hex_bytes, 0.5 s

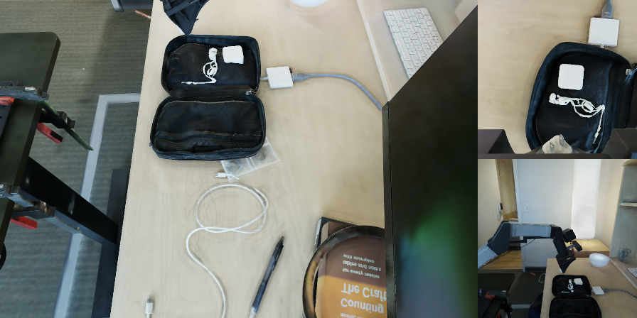R -109 430 537, 36 93 12, 22 4 -97, 33. Camera 542, 1 89 46, 100 -1 0

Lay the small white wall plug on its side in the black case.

71A7F6AB57FD6F9800FFF
